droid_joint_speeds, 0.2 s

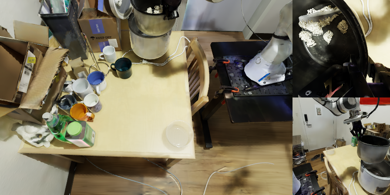R joints -1 -2 -2 -116 -22 119 -16, 569 -100 384, 9 -33 -94, -36 87 -34, 15. Camera 677 568 887, -1 -45 -89, -100 4 0

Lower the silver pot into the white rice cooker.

[-0.13, 0.14, -0.16, 0.05, 0.00, 0.18, -0.25, 1.00]
